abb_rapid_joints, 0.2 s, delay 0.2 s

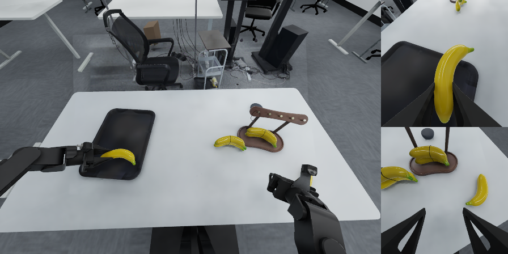R joints 43 2 -13 -128 -10 -14 46, 274 -322 131, 59 -27 -76, -39 -92 3, 75. L joints -9 -58 -9 80 2 -60 19, 385 379 101, 29 -70 -66, -94 -33 -7, 30. Torso joints 20. Base. Camera 217 23 626, 51 0 -86, -1 -100 0
T_ROB_R: MoveAbsJ [42.9,2.1,-13.2,-127.7,-9.8,-13.8,45.9], vmax, fine, tool0;
T_ROB_R: g_MoveTo 74.6;
T_ROB_L: MoveAbsJ [-9.2,-57.7,-8.6,80.2,2.1,-60.4,18.8], vmax, fine, tool0;
T_ROB_L: g_MoveTo 30.2;
Set_torso [20.0];
Set_base [0.0,0.0,0.0];

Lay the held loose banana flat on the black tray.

T_ROB_R: MoveAbsJ [41.5,2.1,-19.8,-124.0,-14.5,-18.1,46.8], vmax, fine, tool0;
T_ROB_R: g_MoveTo 74.8;
T_ROB_L: MoveAbsJ [-5.7,-59.6,-12.4,72.6,-4.6,-61.4,28.3], vmax, fine, tool0;
T_ROB_L: g_MoveTo 0.0;
